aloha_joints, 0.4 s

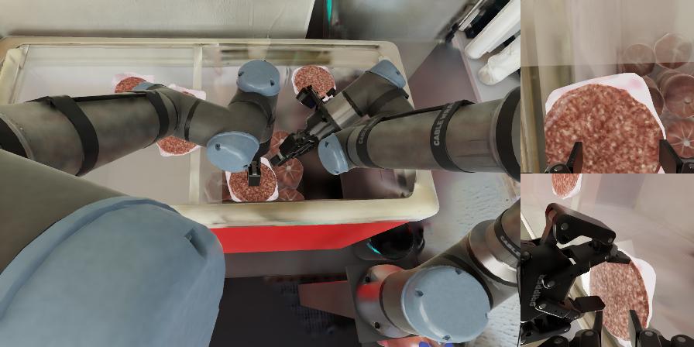R joints -69 -109 -135 -29 142 -5, 343 -83 33, -32 72 -61, 26 -56 -79, 26. L joints -115 -107 -122 -51 86 -111, 335 -17 -11, -18 1 -98, 98 -5 -18, 70. Camera 56 41 722, 35 -10 -93, -10 -99 7
[-2.001, -1.867, -2.126, -0.886, 1.505, -1.946, 0.80, -1.198, -1.909, -2.363, -0.503, 2.477, -0.091, 0.30]

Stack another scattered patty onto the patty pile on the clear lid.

[-2.000, -1.866, -2.126, -0.888, 1.505, -1.945, 0.80, -1.192, -1.956, -2.373, -0.441, 2.479, -0.080, 0.30]
